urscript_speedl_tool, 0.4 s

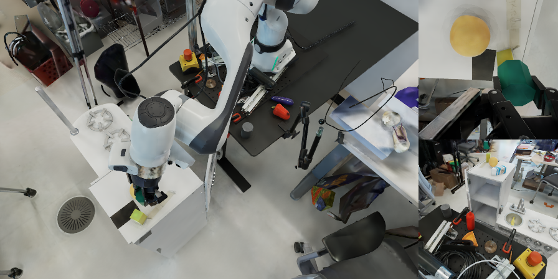R -186 743 195, -25 94 -22, 71 3 -70, 38. Camera 1535, 0 89 45, 100 0 0

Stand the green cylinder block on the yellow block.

speedl(in_tool([-0.010, -0.004, 0.055, 0.00, -0.01, -0.02]), a=5)
rq_move(255)
